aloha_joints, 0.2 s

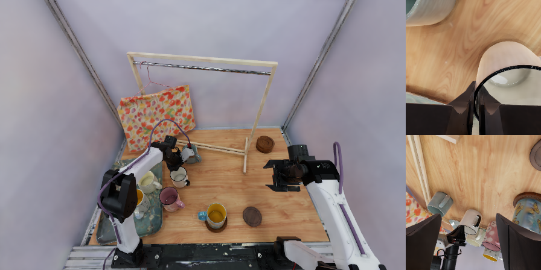R joints -1 68 76 -74 -3 91, 254 -265 242, 39 5 -92, -92 3 -39, 69. L joints -18 112 86 -46 14 48, 391 160 83, 21 -34 -92, -92 -39 -7, 6. Camera -55 1 873, 66 1 -75, -1 -100 -3
[-0.315, 1.956, 1.505, -0.807, 0.248, 0.836, 0.07, -0.017, 1.195, 1.319, -1.291, -0.054, 1.588, 0.77]

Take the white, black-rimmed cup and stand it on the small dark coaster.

[-0.320, 1.922, 1.572, -0.866, 0.237, 0.833, 0.00, -0.017, 1.195, 1.319, -1.291, -0.054, 1.588, 0.77]
